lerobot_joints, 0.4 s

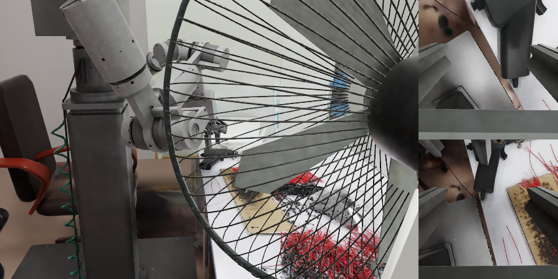R joints 121 -106 -122 -86 19 80 -15, 237 125 121, 15 55 -82, 96 -27 0, 73. L joints 89 111 -52 -108 20 110 -108, 222 231 58, 14 3 -99, 85 -51 11, 74. Camera 143 -985 476, 9 95 -30, 100 -10 0
{"right_j1.pos": 121.2, "right_j2.pos": -106.3, "right_j3.pos": -122.3, "right_j4.pos": -86.0, "right_j5.pos": 19.2, "right_j6.pos": 79.8, "right_j7.pos": -14.6, "right_grip.pos": 98, "left_j1.pos": 89.4, "left_j2.pos": 111.0, "left_j3.pos": -51.7, "left_j4.pos": -108.2, "left_j5.pos": 20.2, "left_j6.pos": 110.2, "left_j7.pos": -108.1, "left_grip.pos": 99}

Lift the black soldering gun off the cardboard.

{"right_j1.pos": 121.2, "right_j2.pos": -106.3, "right_j3.pos": -122.3, "right_j4.pos": -86.0, "right_j5.pos": 19.2, "right_j6.pos": 79.8, "right_j7.pos": -14.6, "right_grip.pos": 99, "left_j1.pos": 89.8, "left_j2.pos": 113.1, "left_j3.pos": -58.3, "left_j4.pos": -109.4, "left_j5.pos": 21.1, "left_j6.pos": 104.5, "left_j7.pos": -106.3, "left_grip.pos": 99}
